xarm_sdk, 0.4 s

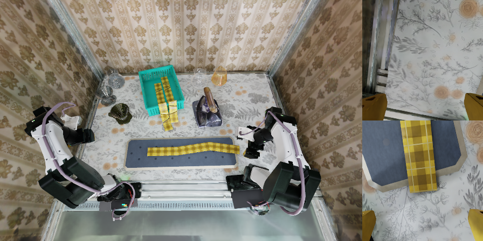R 156 -309 91, 8 30 -95, 95 -31 -1, 88. L 204 444 157, 19 3 -98, 18 -98 1, 70. Camera -124 1 852, 50 -1 -87, -7 -100 -3
right.set_servo_cartesian([156.2, -309.5, 90.9, -179.4, -17.9, 72.0])
right.set_gripper_position(806)
left.set_servo_cartesian([204.1, 444.0, 157.2, 179.5, -11.3, 10.2])
left.set_gripper_position(635)

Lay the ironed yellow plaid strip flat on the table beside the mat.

right.set_servo_cartesian([158.0, -306.6, 76.4, -179.2, -18.4, 73.3])
right.set_gripper_position(811)
left.set_servo_cartesian([203.2, 444.0, 157.0, 179.5, -11.1, 10.3])
left.set_gripper_position(647)
